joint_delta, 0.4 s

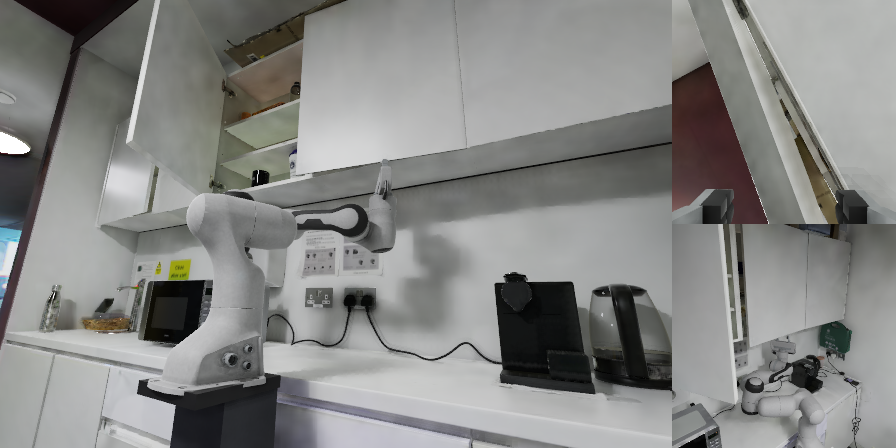R joints -111 -78 82 -138 -102 88 54, 424 -168 624, -1 -4 100, 87 49 3, 58. Camera -517 -570 158, 82 51 25, 52 -85 3

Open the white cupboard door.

R504503504501496508499502
